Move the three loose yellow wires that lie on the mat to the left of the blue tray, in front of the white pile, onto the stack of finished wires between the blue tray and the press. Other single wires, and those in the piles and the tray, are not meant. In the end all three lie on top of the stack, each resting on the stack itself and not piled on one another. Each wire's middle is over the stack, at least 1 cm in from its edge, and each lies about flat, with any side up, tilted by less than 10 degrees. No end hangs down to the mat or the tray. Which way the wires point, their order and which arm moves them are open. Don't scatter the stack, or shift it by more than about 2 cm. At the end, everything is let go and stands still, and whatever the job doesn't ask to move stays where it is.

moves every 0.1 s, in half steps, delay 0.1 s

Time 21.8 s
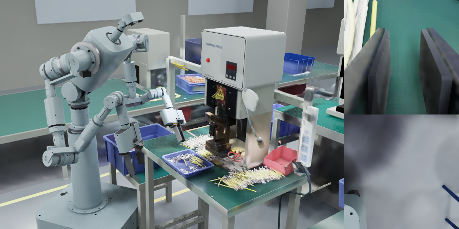C520 R462686595522597491468498405088e388676601 L511702703529570435433466434017e443682821

L512500513481506541500
L510504510486504530500
L507512507493502515500
L507516506
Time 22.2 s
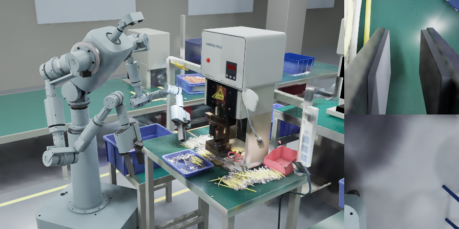C520 R462686595522597491468498405088e388676601 L512703705507565425444440443017e452681826

L500510500
L498504500
hold
hold
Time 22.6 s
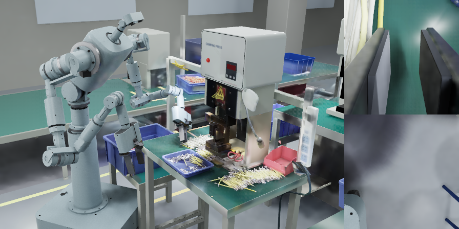C520 R462686595522597491468498405088e388676601 L513704705507565425444440443017e452681827

L502500502
L504504503
L502508502
L500508500
L500508500
L500508500
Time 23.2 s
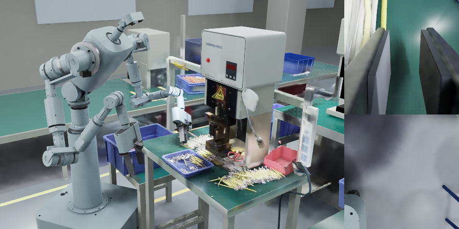C520 R462686595522597491468498405088e388676601 L513706705507565425444440443017e452681827

L498508500
L496508499
L498508498
L498508498
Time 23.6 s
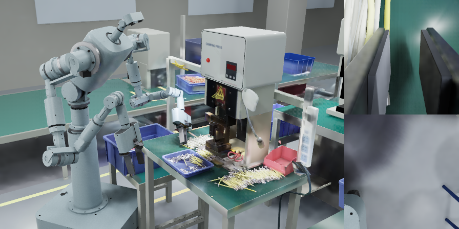C520 R462686595522597491468498405088e388676601 L513707705507565424444440443017e452681827

L496506499
L498502500
L498502500
L496502497
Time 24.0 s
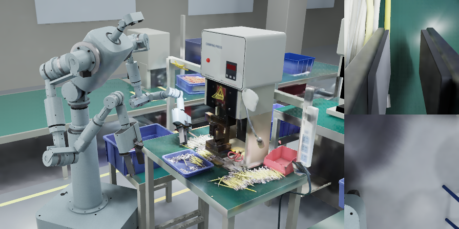C520 R462686595522597491468498405088e388676601 L513707705507565424444440443017e451681827

L496502497
L496500497
L496500499
L496502499
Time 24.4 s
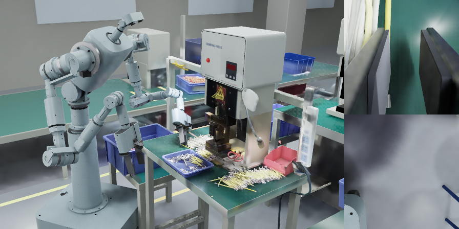C520 R462686595522597491468498405088e388676601 L513707705508565424443440443017e451681827

L495502497
L495502495
L493502494
L493502494
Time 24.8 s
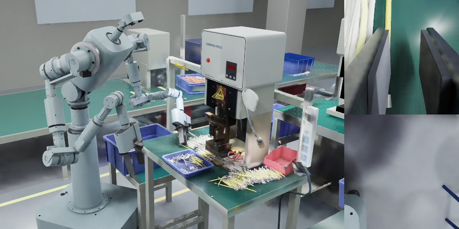C520 R462686595522597491468498405088e388676601 L513707704508565424443441443017e451681826

L491502492
L489502492
L487502491
L486502489
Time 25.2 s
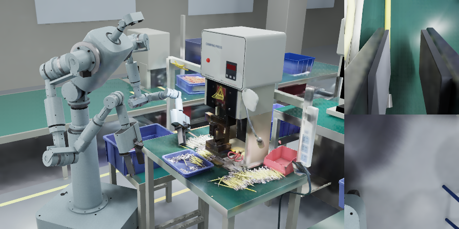C520 R462686595522597491468498405088e388676601 L511707702508565424443441443017e450681825

L486502489
L488502489
L493502494
L498496498507498487500
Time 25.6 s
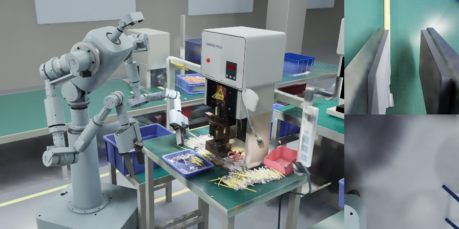C520 R462686595522597491468498405088e388676601 L509707700508565424443441443017e448682824

L502488498514494472500
L502486498515494468500
L504492501515494468500
L506498501515494468500
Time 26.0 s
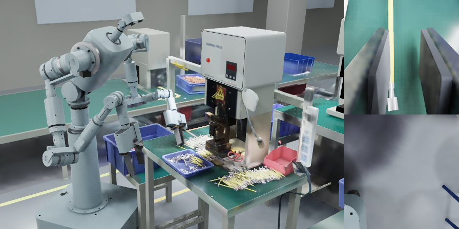C520 R462686595522597491468498405088e388676601 L510706701524569432436458435017e443682821

L504500501515494468500
L502500500515494468500
L502502500517494469500
L500506498517492469500
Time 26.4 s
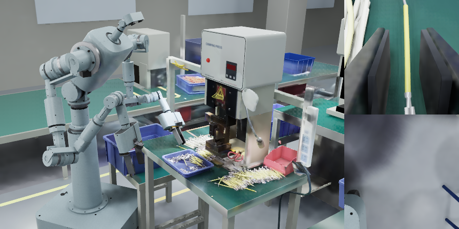C520 R462686595522597491468498405088e388676601 L512706701545568442432483428017e436682819

L499508494515492468500
L497506495507498483500
L498506500
L500506502
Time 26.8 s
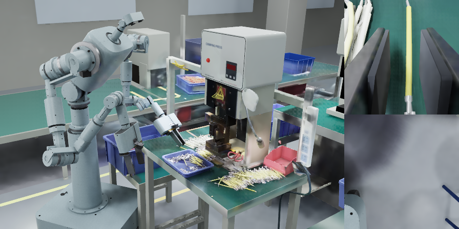C520 R462686595522597491468498405088e388676601 L512707700557564449433500426017e431682816

L500508500
L500500500
L500500500
hold
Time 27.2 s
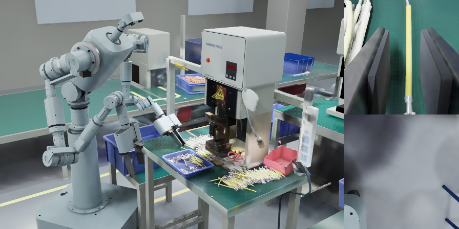C520 R462686595522597491468498405088e388676601 L512707700557564448433500426017e431682817

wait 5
L496500499
L494504499500504500500
L494508499
L500510500
L500512500
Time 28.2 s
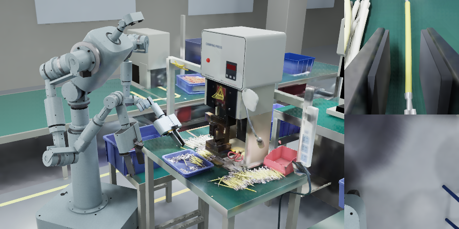C520 R462686595522597491468498405088e388676601 L511708700557564448432500427017e431682818

L500508502
hold
hold
hold
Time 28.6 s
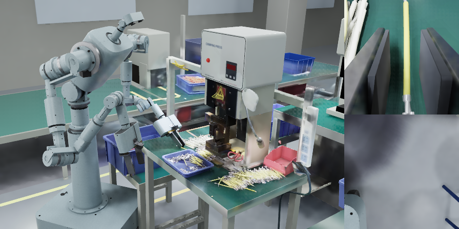C520 R462686595522597491468498405088e388676601 L511709700557563447432500427017e431682818

L500500500
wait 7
L500502502500500500483
L500502500500500500483
hold
hold
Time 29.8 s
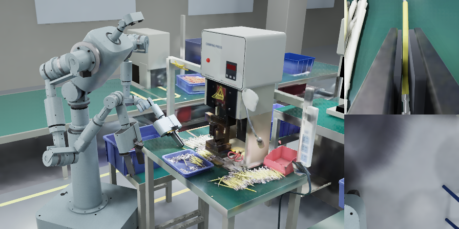C520 R462686595522597491468498405088e388676601 L511709700557563447432500427003e431682818

hold
L500478500
L500458500
L509434487500504500498
L519418475498508500498
L545436450498514498498
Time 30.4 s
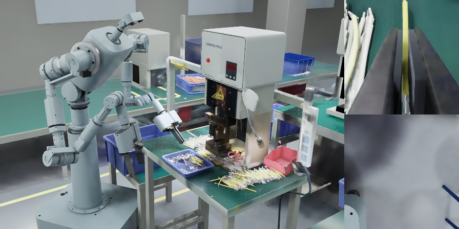C520 R462686595522597491468498405088e388676601 L512701699555565447431500428003e435682814

L561470429500520498498
L566488426500518500498e611486463
L570492428498516500498e609480467
L562502435498508498498
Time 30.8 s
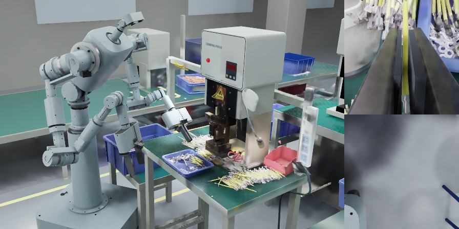C520 R462686595522597491468498405088e388676601 L523695685547565440422500438003e453680805

L555512442
L535518458
L520520480e535490499
L510514492e527494508
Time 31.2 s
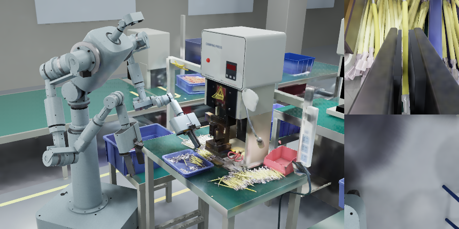C520 R462686595522597491468498405088e388676601 L532698675547564439421500439003e463677799

L508504500
L502498500
hold
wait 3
L500498500500500500514
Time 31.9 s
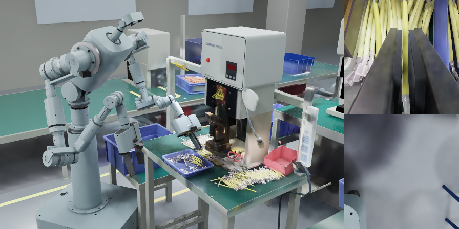C520 R462686595522597491468498405088e388676601 L533700674547564439421500439003e466677799

L500498500500500500510
L493482503
L485468503e515496505
L469454510500500500514e513498509
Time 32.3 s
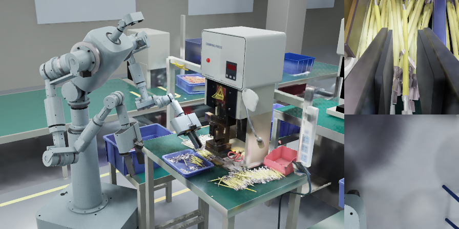C520 R462686595522597491468498405088e388676601 L532697675547564439421500439013e466677800

L459446520500500500514
L465460521500500500527
L476474520500502500523
L488486510500502500508
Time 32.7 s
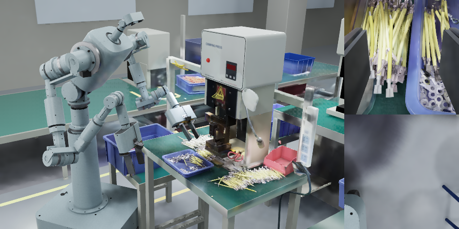C520 R462686595522597491468498405088e388676601 L526687678547564439421500439047e466677801

L497498504
hold
hold
hold
